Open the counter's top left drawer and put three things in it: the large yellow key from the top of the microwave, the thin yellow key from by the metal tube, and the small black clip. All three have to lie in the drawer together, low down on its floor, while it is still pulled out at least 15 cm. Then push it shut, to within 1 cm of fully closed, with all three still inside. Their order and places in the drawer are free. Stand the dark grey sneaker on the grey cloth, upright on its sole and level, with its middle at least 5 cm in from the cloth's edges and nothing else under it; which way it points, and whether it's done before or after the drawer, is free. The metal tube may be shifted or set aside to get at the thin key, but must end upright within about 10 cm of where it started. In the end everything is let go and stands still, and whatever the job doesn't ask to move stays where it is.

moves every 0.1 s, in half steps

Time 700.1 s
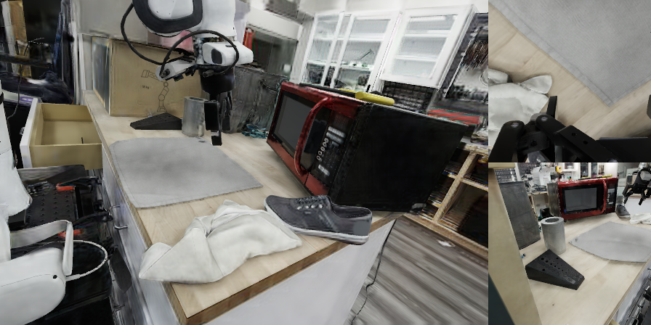C522 R498546385519597512515485598087e382435349

R698490406493514495500
R699494410491512495500
R700502414490510498500
R700508416490508499500
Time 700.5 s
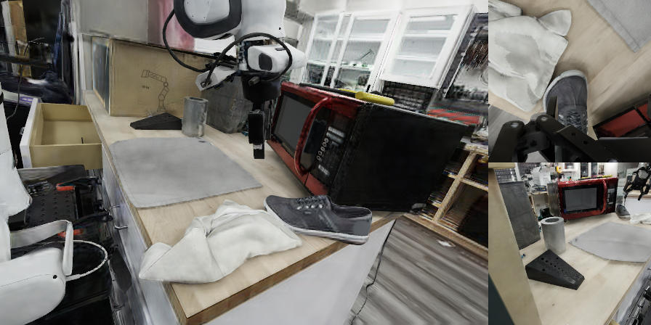C522 R522544371523597512521483596087e397438362

R682518429488506502500
R665526443488502504500
R635530468490500503500
R611530486494498503500
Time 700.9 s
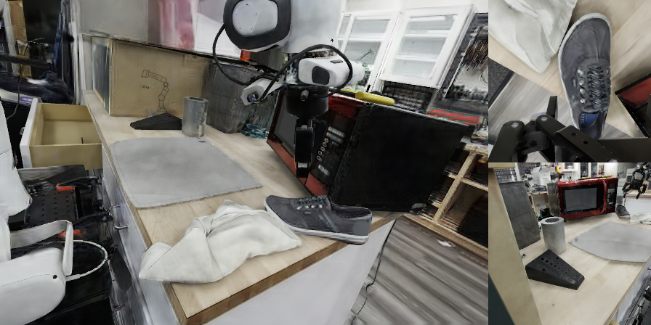C522 R541547361523597509524486596087e414446374

R579522499
R553512506
R536504511
R528498514
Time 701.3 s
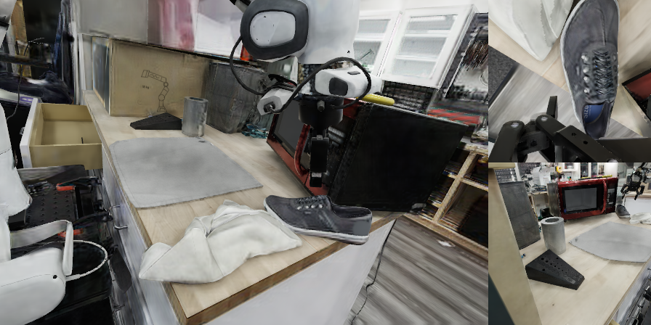C522 R547549359522597507524487596087e420450376

R524498515
R522500515
R520502511
R515504506
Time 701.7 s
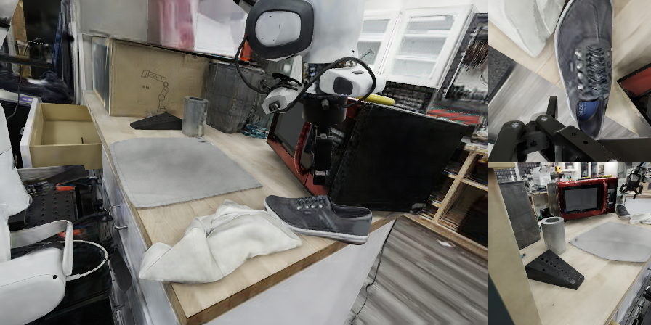C522 R549549361522597508523487596087e422451377

R508504503
hold
hold
R498496498
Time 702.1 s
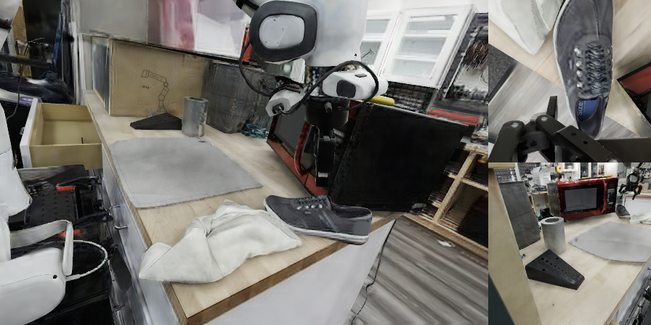C522 R550550361522597507523488596087e423452378

R496496501
R496496501
R496498501
R496498503
R496498503
R496498503
R496498503
R496498503
R496498503
R496498503
R496498501
R496498501
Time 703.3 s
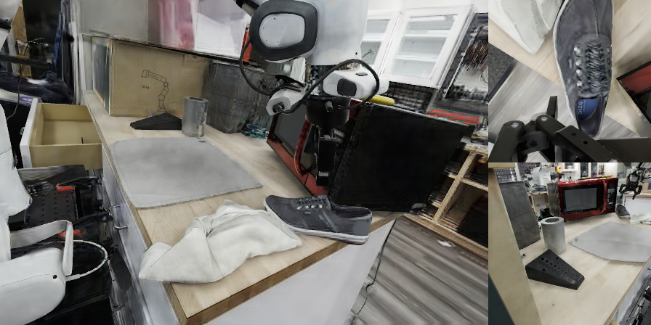C522 R550549361522597508523487596087e423452377

R496500501
R496502501
R496502499
R496502499
hold
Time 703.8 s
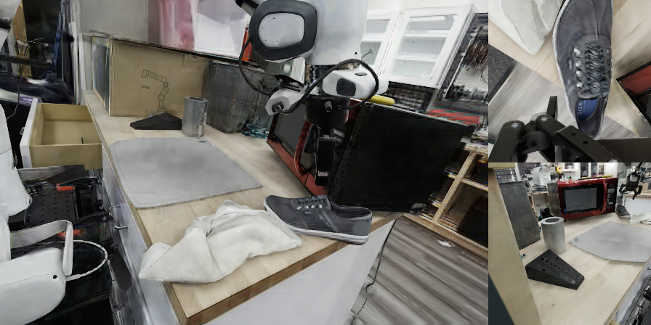C522 R550549361522597508523487596087e423452377

hold
hold
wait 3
R504520501499500492500
R508542501498498484500
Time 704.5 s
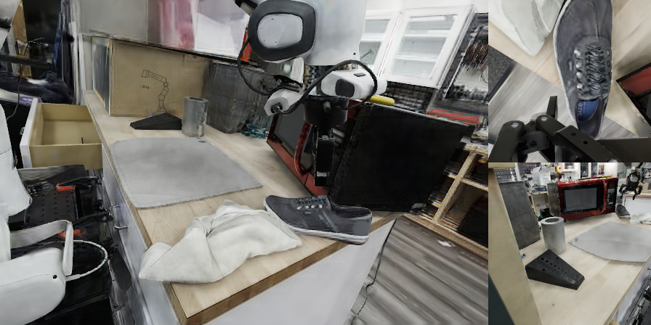C522 R550550361523597508523487596087e423452377

R518572501499498478500
R526594498500498476500
R533598491499500482500
R540596482496500486500
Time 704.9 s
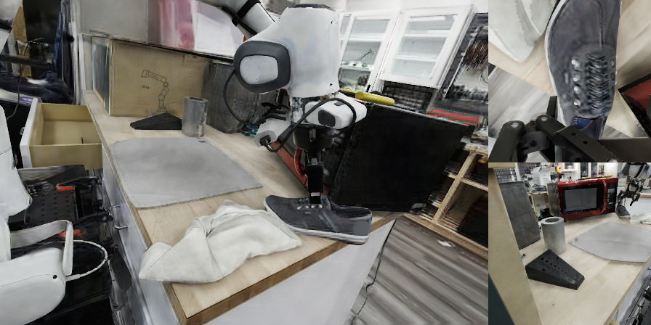C522 R551561363532594510519483597087e425454378

R543580479495502491500
R544568483495502493500
R544552485497502494500
R545540487497502494500
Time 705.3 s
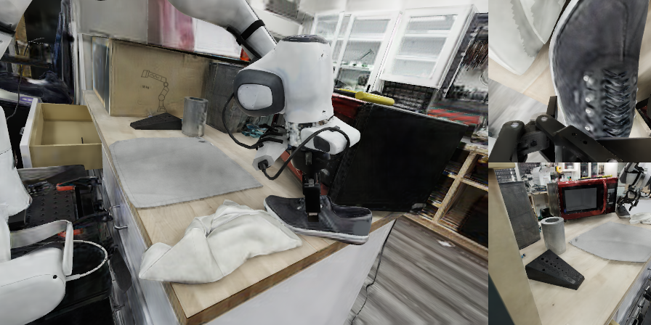C522 R553571363533594510519483597087e429458378

R540532486497502494500
R538528486497502494500
R532522487
R530518487
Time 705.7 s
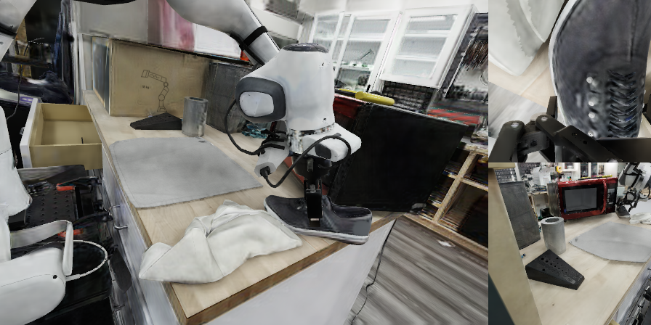C522 R554573362534594510519483597087e431460378

R526516486
R524514486
R524514486497502496460
R524514486497502496460
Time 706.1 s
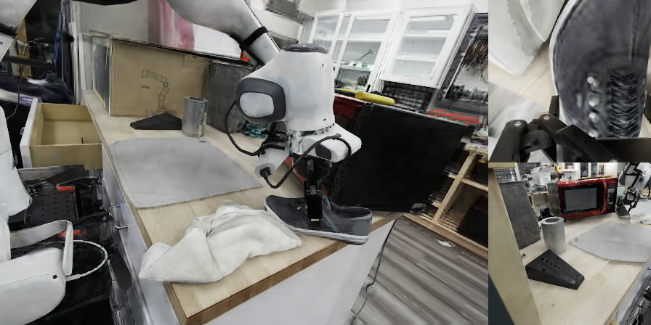C522 R554573362534594510519483597079e431460378

R525514488497502496460
R525514488497502496460
R523516489497502496460
R523514489497502496460
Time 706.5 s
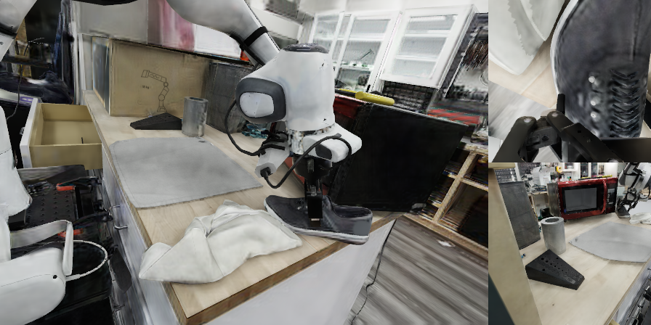C522 R555573362534594510519483597073e431460378

R523516489
R523516489
R523516489
R523516489
R523514489497502496515
R523514489497502496515
R523516489493502497515
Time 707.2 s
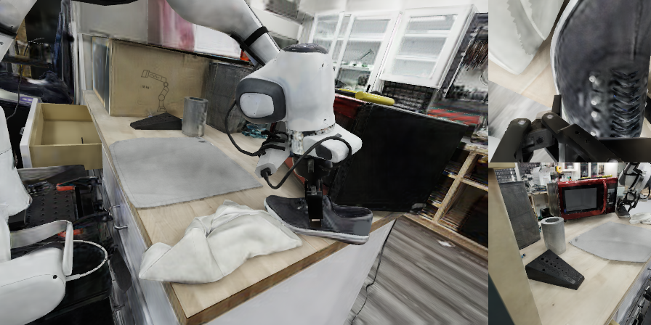C522 R555573362535593509519483597084e432460378

R521518489492502499508
R517518491490502499500
R511512494488504502500
R507504495490504501500
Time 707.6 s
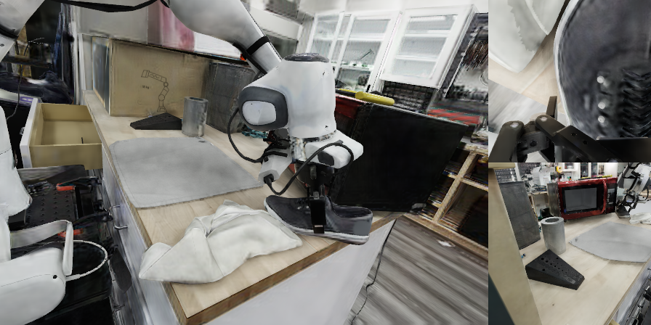C522 R557576361535593507519486597088e434463379

R503498495492504501500
R501494494494504501500
R499494492494504503500
R499494492494504503500
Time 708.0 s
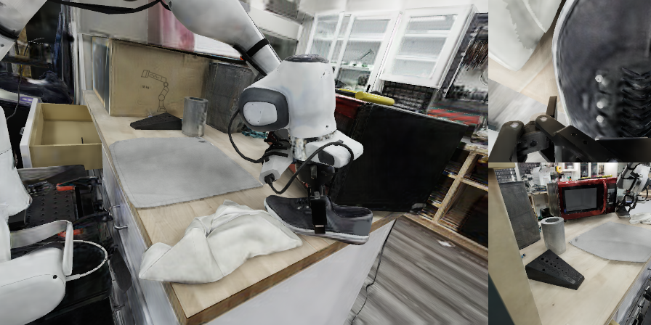C522 R558576361535593505520488597088e434463380

R497496494
hold
hold
hold
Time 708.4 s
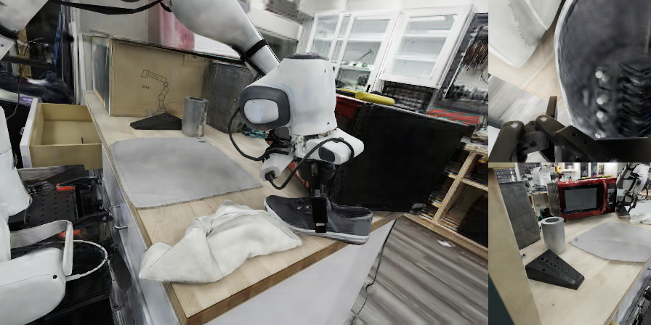C522 R558576361535594503521489597088e434463381

hold
hold
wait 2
R498500502502498500460
R498500502502500500460
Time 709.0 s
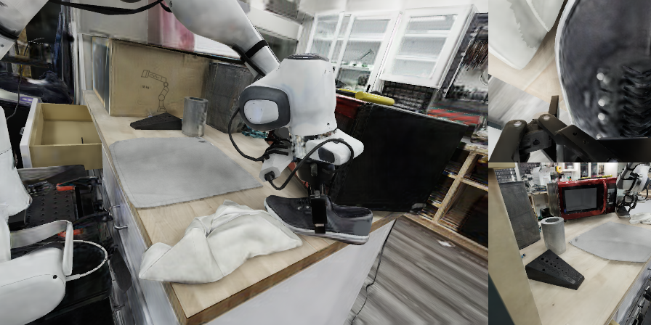C522 R558576361535594503521490597080e434464381

R500498502502500500460
R498500498500500500460
R498500498500500500460
R498500498500500500460
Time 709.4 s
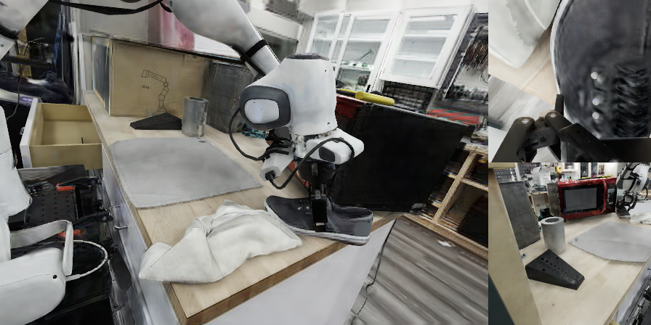C522 R558576361535594503521489597076e434464381

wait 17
R494482499
R492462499
R482428499
R475396506
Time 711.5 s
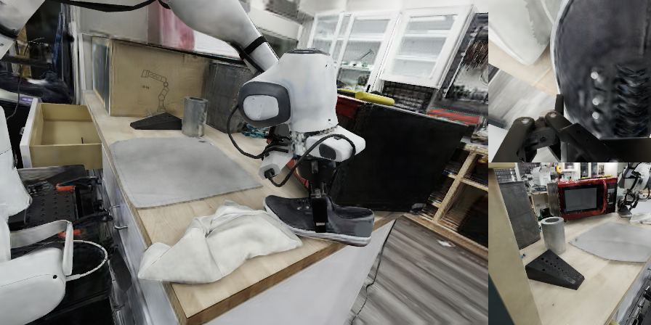C522 R556573358534594501521491597076e431461380

R435374514504492499490
R396368519506486501490
R352390538508478503490
R324414552510470502490
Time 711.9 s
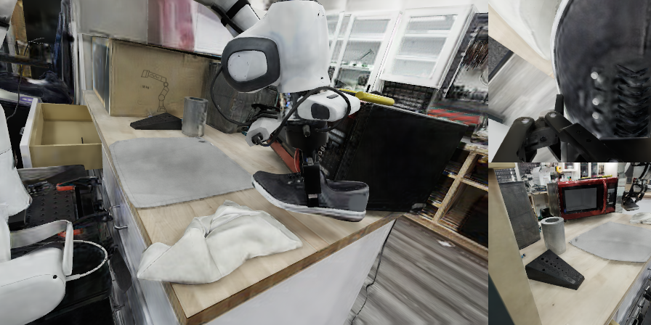C522 R544558357533595502515492599076e418449376

R317442590512466500490
R323458615512464498490
R343470640511466494490
R359476652511470492490
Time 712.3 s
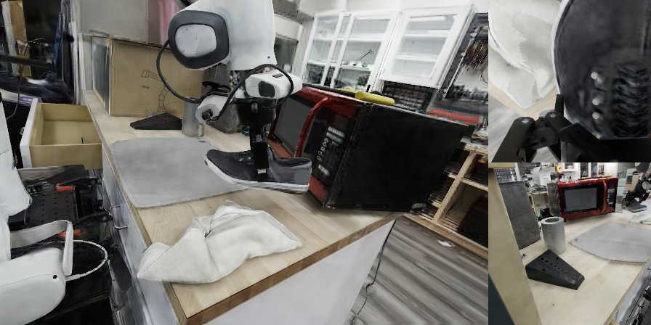C522 R517556371527596510497490599076e399438364

R375486656511474490490
R385494654508476489490
R394508647506476489490
R401520640504476489490
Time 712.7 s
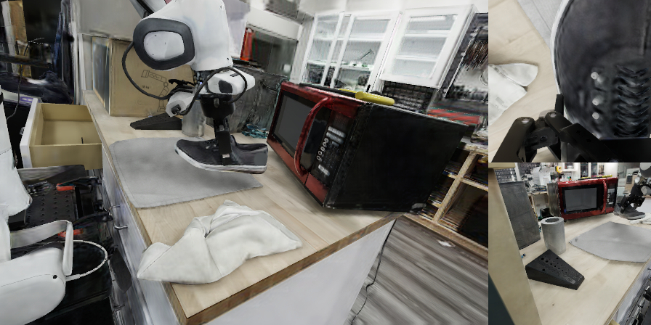C522 R497560393525595516482489598076e388435358

R419528619504480489490
R436534602502484490490
R461532577502490490490
R480530559502494490490
